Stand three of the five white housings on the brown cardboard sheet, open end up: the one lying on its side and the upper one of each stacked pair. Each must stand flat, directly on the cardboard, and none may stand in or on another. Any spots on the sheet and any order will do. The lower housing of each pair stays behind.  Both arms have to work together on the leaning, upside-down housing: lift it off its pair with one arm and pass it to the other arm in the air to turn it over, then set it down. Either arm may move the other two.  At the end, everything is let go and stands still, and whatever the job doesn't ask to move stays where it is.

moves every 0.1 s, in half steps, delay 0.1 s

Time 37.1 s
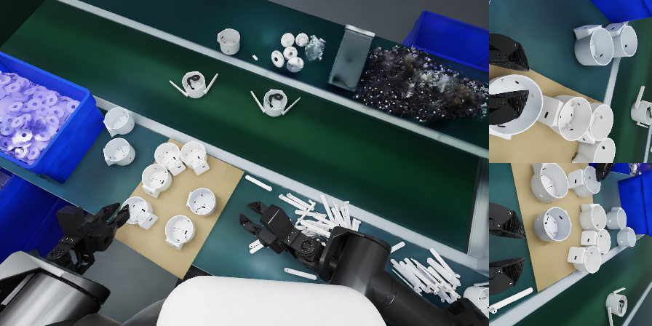C571 R501690278443567548565500576026e604634198 L404707284513570571599495487026e371590250

L476434468
L475440471
L477456478
L481470481
L491486486
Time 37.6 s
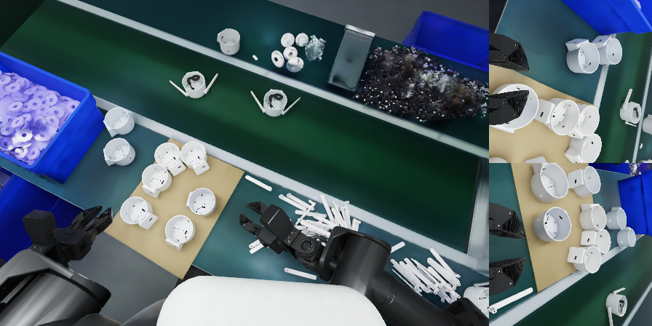C571 R501690278443567548565500576026e604634198 L399692280513570570599495487026e373579255

L497498491
L500502494
L501502496
L501502496
L499500496
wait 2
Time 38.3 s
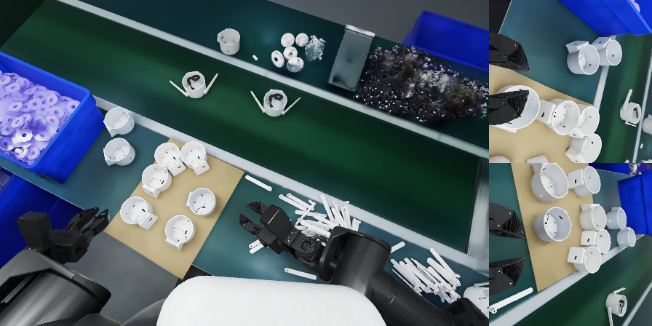C571 R501690278443567548565500576026e604634198 L398691278513571570599495487026e373578255

hold
hold
hold
hold
hold
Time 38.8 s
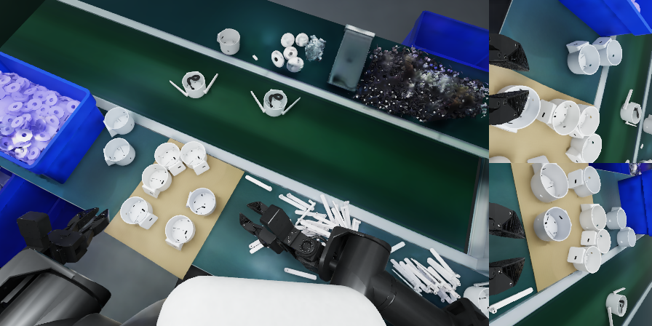C571 R501690278443567548565500576026e604634198 L398691278513571570599495487026e373578255

hold
hold
hold
hold
hold
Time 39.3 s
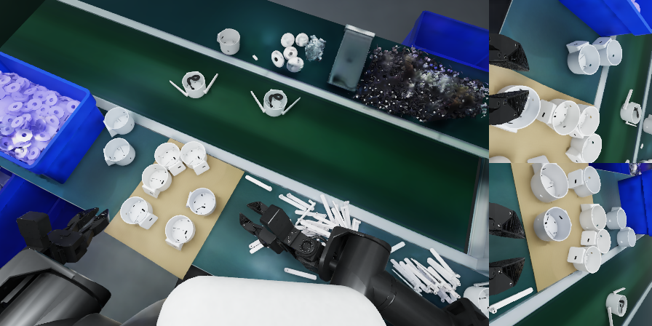C571 R501690278443567548565500576026e604634198 L398691278513571570599495487026e373578255

hold
hold
hold
hold
hold
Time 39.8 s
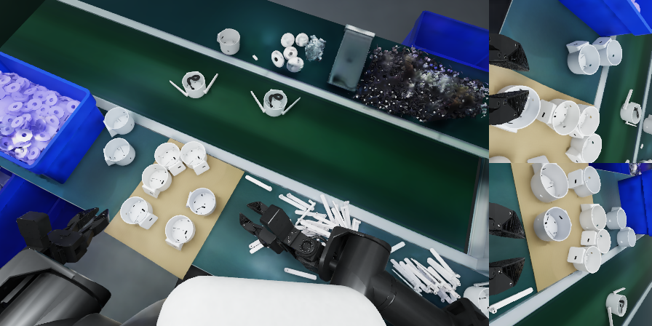C571 R501690278443567548565500576026e604634198 L398691278513571570599495487026e373578255

done
